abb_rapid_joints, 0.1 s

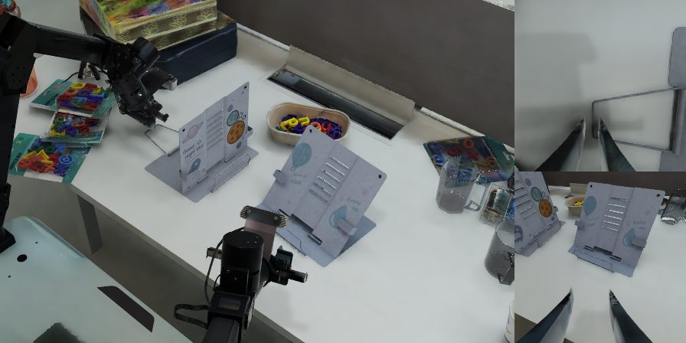R joints 29 33 16 -8 8 3, 249 -193 124, 85 30 -43, 33 -94 0, 39. L joints 2 115 80 -36 1 3, 440 299 19, 31 -2 -95, -4 -100 1, 17. Camera -370 -648 1054, 57 44 -70, 62 -79 1
T_ROB_R: MoveAbsJ [28.5,32.6,15.9,-7.8,8.0,3.4], vmax, fine, tool0;
T_ROB_R: g_MoveTo 38.6;
T_ROB_L: MoveAbsJ [2.2,115.1,80.2,-35.9,0.8,3.2], vmax, fine, tool0;
T_ROB_L: g_MoveTo 16.6;

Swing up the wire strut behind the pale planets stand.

T_ROB_R: g_MoveTo 40.0;
T_ROB_L: MoveAbsJ [2.1,117.6,82.2,-38.3,0.3,2.7], vmax, fine, tool0;
T_ROB_L: g_MoveTo 15.6;
